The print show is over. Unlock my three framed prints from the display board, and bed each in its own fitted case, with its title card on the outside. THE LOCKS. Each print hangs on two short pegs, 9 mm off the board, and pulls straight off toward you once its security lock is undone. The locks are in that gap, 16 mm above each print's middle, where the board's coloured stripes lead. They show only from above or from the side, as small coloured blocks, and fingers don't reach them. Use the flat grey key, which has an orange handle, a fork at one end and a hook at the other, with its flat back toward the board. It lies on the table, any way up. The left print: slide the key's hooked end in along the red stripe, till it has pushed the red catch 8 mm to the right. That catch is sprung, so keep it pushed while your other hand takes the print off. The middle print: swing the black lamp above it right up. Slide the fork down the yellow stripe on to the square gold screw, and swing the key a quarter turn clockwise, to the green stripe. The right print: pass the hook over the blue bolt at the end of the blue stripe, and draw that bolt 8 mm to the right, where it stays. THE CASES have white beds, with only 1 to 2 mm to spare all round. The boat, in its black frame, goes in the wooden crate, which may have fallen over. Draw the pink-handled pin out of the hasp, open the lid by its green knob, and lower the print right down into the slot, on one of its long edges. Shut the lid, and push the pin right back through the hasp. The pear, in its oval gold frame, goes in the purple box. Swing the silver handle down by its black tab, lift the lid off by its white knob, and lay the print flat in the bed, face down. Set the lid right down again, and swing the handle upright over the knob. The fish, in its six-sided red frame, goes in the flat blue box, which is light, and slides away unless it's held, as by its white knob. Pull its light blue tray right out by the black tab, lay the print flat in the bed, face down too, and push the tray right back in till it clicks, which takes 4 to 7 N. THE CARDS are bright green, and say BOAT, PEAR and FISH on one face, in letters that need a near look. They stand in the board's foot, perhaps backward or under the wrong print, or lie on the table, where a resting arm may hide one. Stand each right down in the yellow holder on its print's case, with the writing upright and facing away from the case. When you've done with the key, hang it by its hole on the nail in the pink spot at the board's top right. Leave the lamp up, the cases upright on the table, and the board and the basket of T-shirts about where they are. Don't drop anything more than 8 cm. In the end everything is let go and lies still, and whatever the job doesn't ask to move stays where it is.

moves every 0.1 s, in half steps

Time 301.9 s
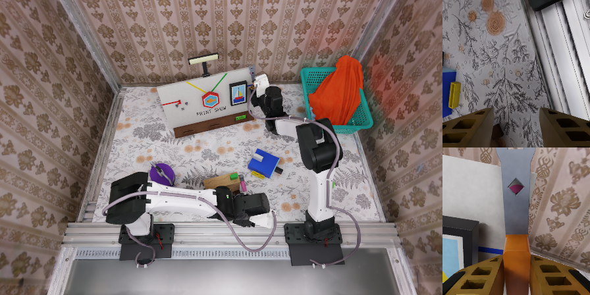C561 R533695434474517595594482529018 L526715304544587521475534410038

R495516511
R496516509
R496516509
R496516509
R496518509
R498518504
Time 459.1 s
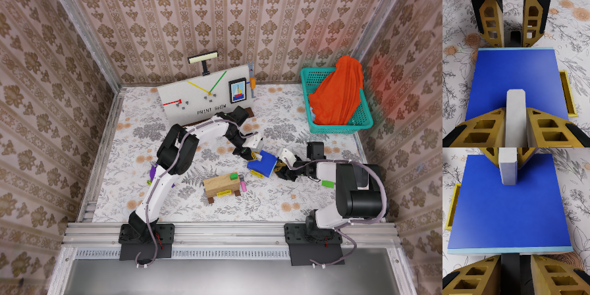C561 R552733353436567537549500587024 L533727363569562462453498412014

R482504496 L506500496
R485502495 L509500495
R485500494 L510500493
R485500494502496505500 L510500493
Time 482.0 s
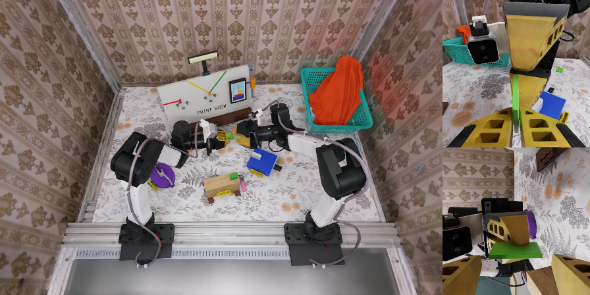C561 R508697370405530509530595501061 L504700371599506516516496401003

R485504504
R487504505
R493502506
R498498505
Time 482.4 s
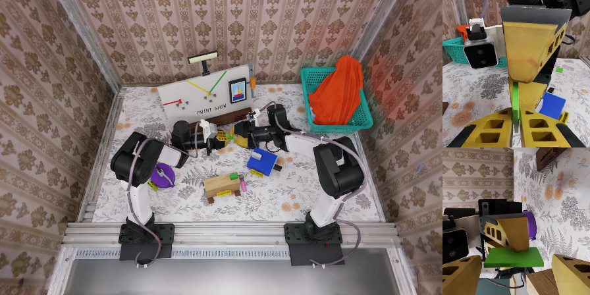C561 R506698370405530509530595501061 L504700371599506516516496401003

R500496504
R501498503
hold
hold
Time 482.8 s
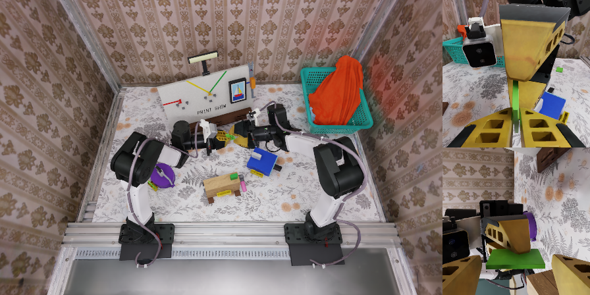C561 R506698371405530510530595502061 L504700371599506516516496401003

hold
hold
R500500500498500499476
R500500500498500499476
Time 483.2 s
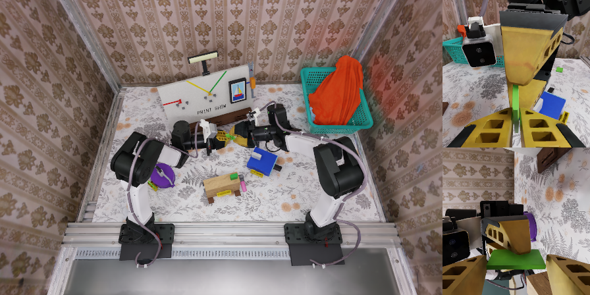C561 R506698371405530510530595502048 L504700371599506516516496401003

R500500500498500499487
R500500500498500499493
R500500500498500499493
R500500500498500499493
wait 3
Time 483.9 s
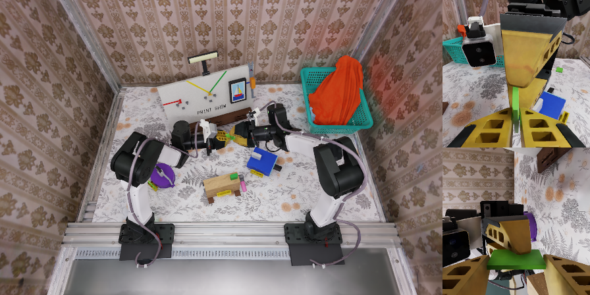C561 R506698371405530510530595502045 L504700371599506516516496401003

hold
L498500499500500500516
L498500499500500500516
L496500498500500500512
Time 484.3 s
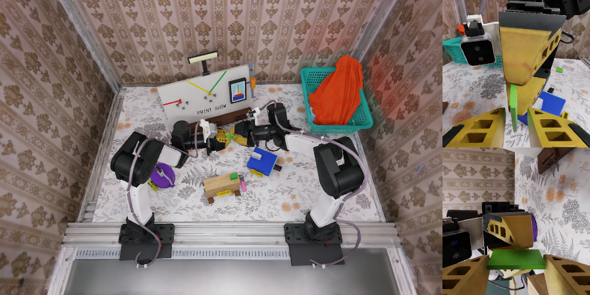C561 R506697371405530510530595502045 L504700371599506516516496401017

R502504496 L496500500
R502506496 L465500495
R502506496 L436498491
R502506496 L423494486
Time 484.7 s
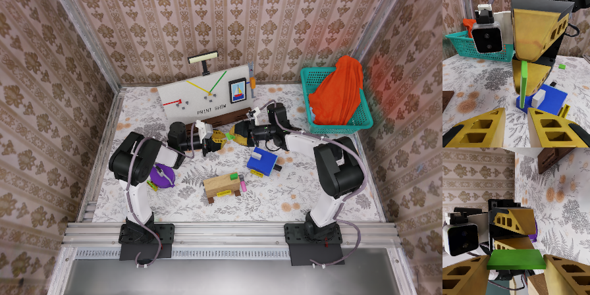C561 R506697371405530510530595502045 L498704372598508520520492402017

R511512490496506485490 L444472488505502498500
R520518480496512470490 L470452493508502497500
R527518475495516456490 L490454493508504497500
R531504470502514451490 L496468489505506498500
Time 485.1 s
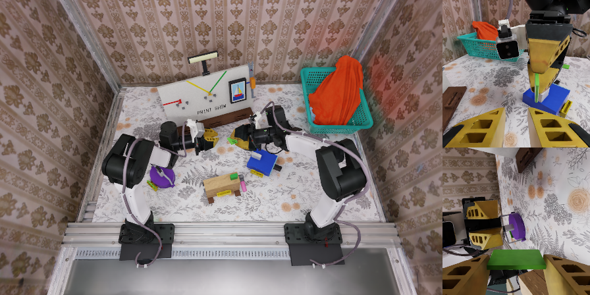C561 R508702369411544513543590493045 L492701373597507523523494403017

R533498471503514449504 L499478488503506499500
R536504472502516446500 L499480488503506499500
R540512470498518445490 L499480488501506498500
R542516468499518443490 L499480488503506499500
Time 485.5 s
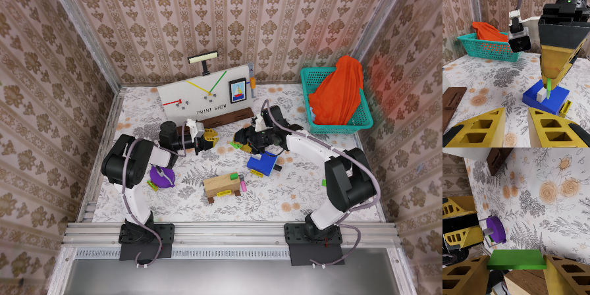C561 R511704364426565517564576487045 L492700373597507522522494403017

R545512472499518443490 L499482488
R546508475499518443504 L500488491
R550506476499520443500 L501496494
R553506475499522443490 L501504498
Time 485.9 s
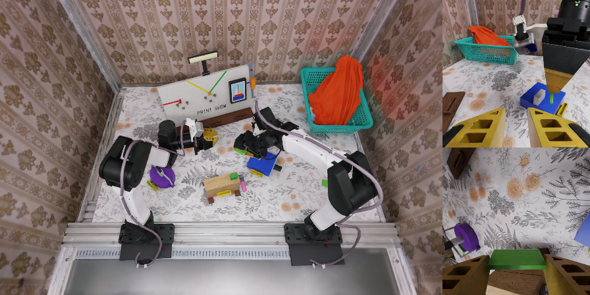C561 R515708360448583519581555481045 L492698372598506520520495402017

R554506472499524443490 L500504500
R556504472499524443490
R555504474497524442504
R557508475497526442500
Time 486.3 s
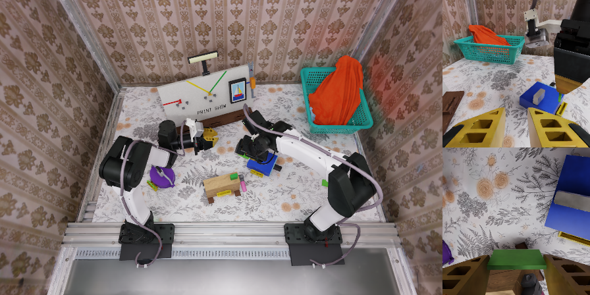C561 R519708356472593522591533474045 L492698372598506520520495402017

R560516474494526440490
R562526468493528438490
R565524467491528437490
R566520466493526436504
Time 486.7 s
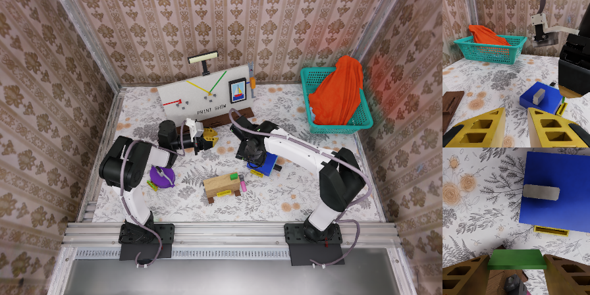C561 R523712352498598520593509465045 L492698372598506520520495402017

R567514466493526436500
R570512465494526434490
R562504473496520450490
R552508481498514464490
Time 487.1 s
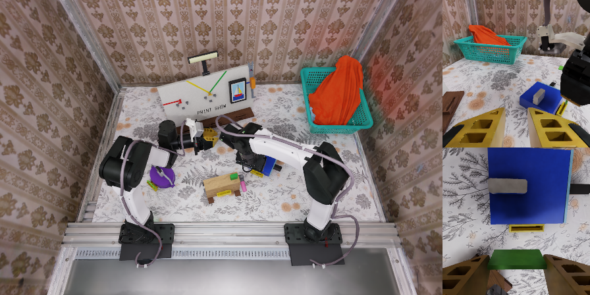C561 R527715349521596516589487456045 L492698372598506520520495402017

R544510489500508476504
R536516492500506480500
R533518490497504481490
R531522490497502483490
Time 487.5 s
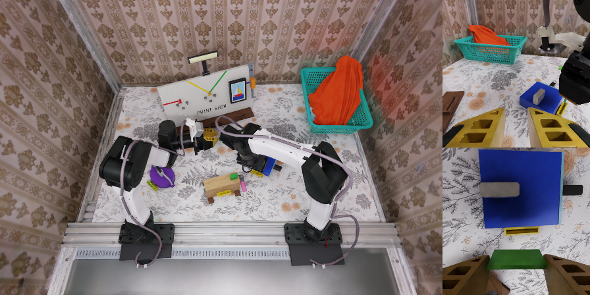C561 R528716349524596516588485454045 L492698372598506520520495402017

R531526490498502484490
R530528491498502484504
R527530494499502487500
R524528495501502487490
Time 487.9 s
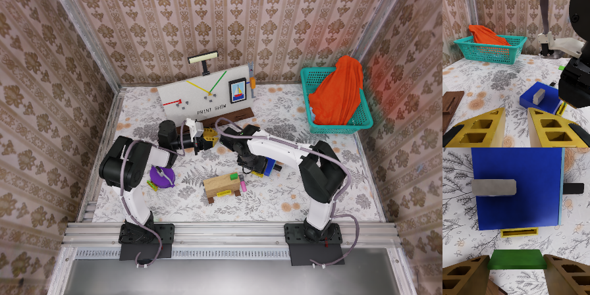C561 R529718348526595515587484454045 L492698372598506520520495402017

R524522495501500487490
R524516495501500487490
R523512497501500487504
R524512495499500487500
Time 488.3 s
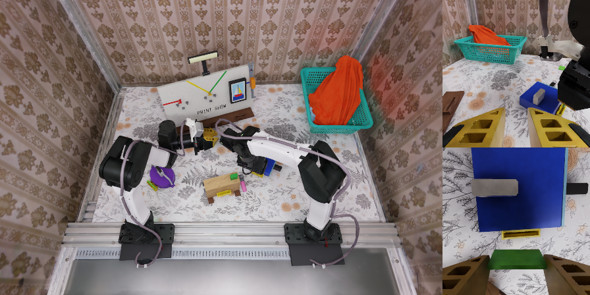C561 R529719348525595515587484454045 L492698372598506520520495402017

R525512493499500487490
R525512493499500487490
R523510493499500488490
R515504496500502491504
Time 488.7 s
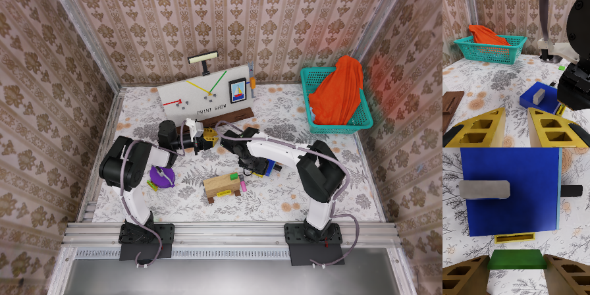C561 R531721348529594515587481454045 L492698372598506520520495402017

R510500498
R506500496499502497490
R504498495
R504498495
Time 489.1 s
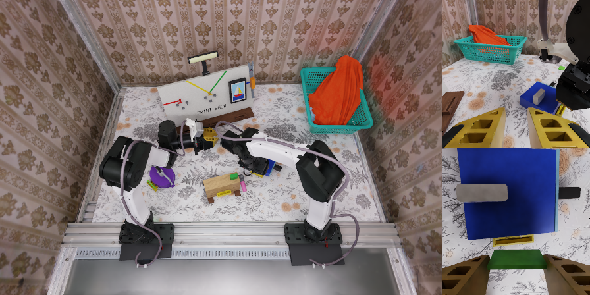C561 R531721348530594516586480453045 L492698372598506520520495402017

R504498495498500499504
R504498495
R504498495498500499490
R504498495
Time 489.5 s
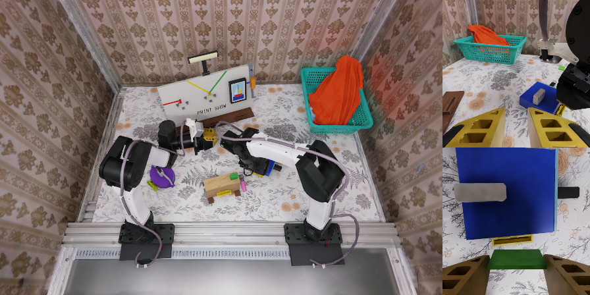C561 R531721348531594516586480453045 L492698372598506520520495402017

R502498496
R501498498498500499504
hold
R498498499499500502490
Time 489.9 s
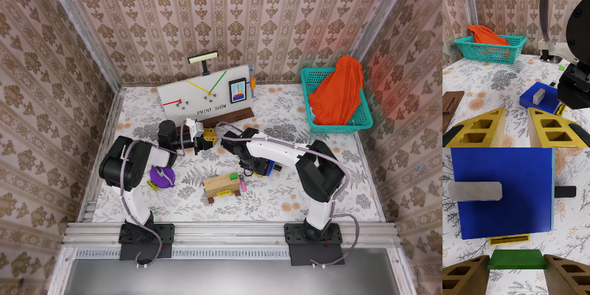C561 R532721348532594515586478454045 L492698372598506520520495402017

hold
hold
R497506501502498501504
R497516501502496501500
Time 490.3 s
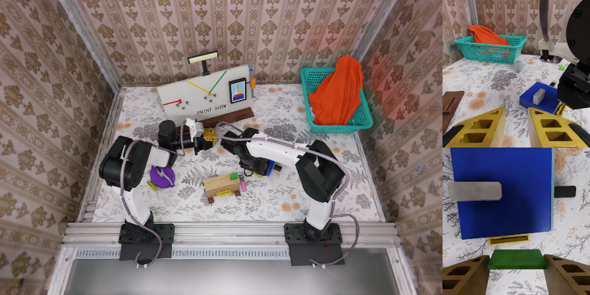C561 R532721347532594514586478454045 L492698372598506520520495402017

R497522501502494501490
R493526506504494502490
R486526511507494505490
R483528514507494505504
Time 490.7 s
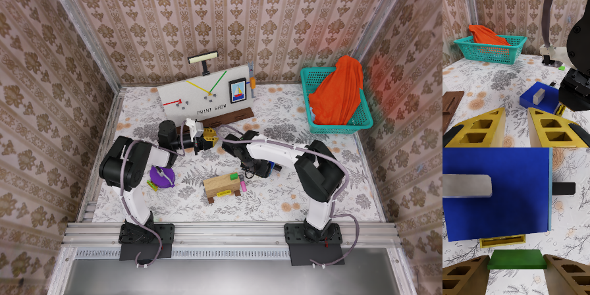C561 R534724346533593514586477454045 L492698372598506520520495402017

R485528515507494505500
R486528518505496502490
R486528518505496502490
R486528518505496502490
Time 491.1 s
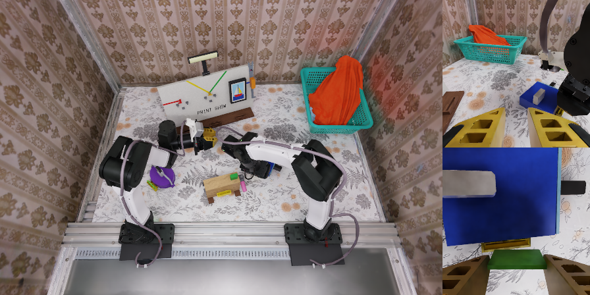C561 R533726347532594514586477454045 L492698372598506520520495402017

R484522517505496502504
R481518518505496502500
R482514516505496502490
R482510516505496502490
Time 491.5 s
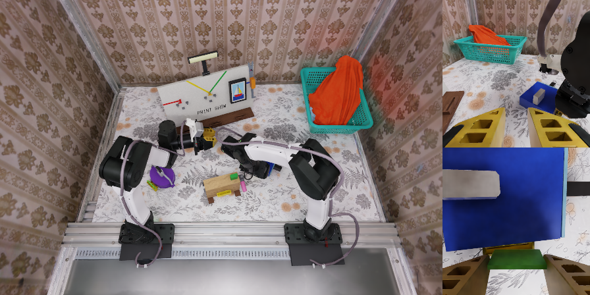C561 R533728347533593514586477454045 L492698372598506520520495402017

R481510513505496504490
R481508513505496504504
R481508513505496504500
R481508513505496504490
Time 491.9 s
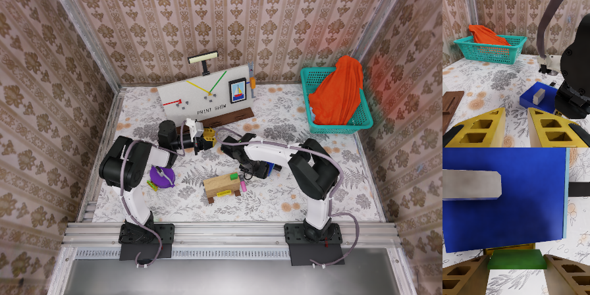C561 R533728347533593515586476454045 L492698372598506520520495402017

R482506512504496506490
R484502511502496505490
R490498509
R493498506501498503504
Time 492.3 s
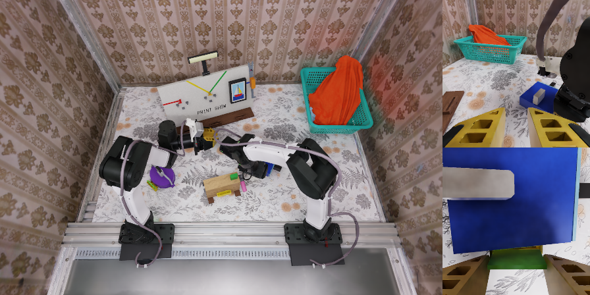C561 R531729348532593516587478455045 L492698372598506520520495402017

R493498506
R496498505501500503490
R497498503
hold
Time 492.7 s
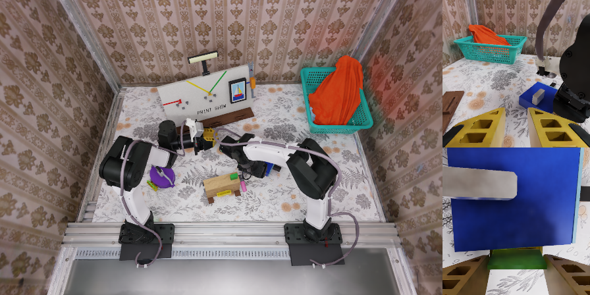C561 R531729349532593517587479455045 L492698372598506520520495402017

R499500502500500500504
hold
R500504500501500503490
R500508500
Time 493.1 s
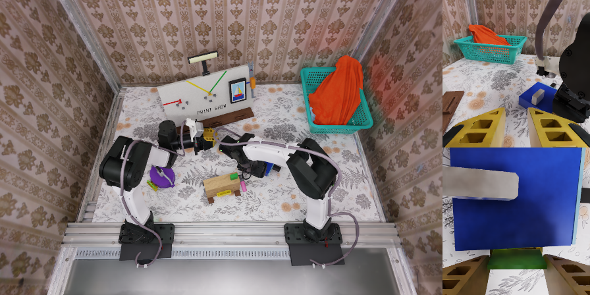C561 R530729349531594517587480455045 L492698372598506520520495402017

R504510500503500508490
R509512495505502513490
R512512492507502518490
R510512491508500521504
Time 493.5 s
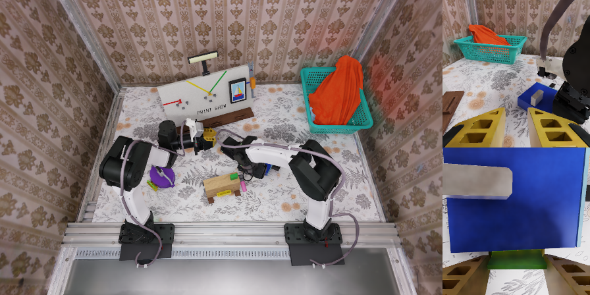C561 R530730349526594521588486455045 L492698372598506520520495402017

R508506492507500523490
R508506492507500523493
R510506493506500520493
R510506491505500518493
